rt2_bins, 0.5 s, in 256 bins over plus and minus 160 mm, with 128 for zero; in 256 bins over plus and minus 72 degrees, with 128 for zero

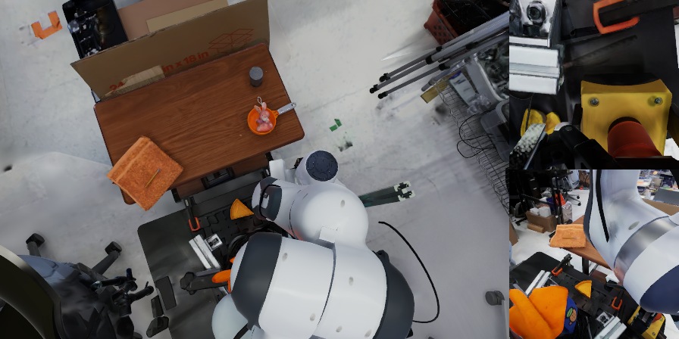R 273 -203 33, -1 -1 -100, 98 -20 -1, 73. Camera 186 -17 1154, 16 -6 -99, -33 -94 0

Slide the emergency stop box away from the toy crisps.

0 149 126 123 128 128 130 161
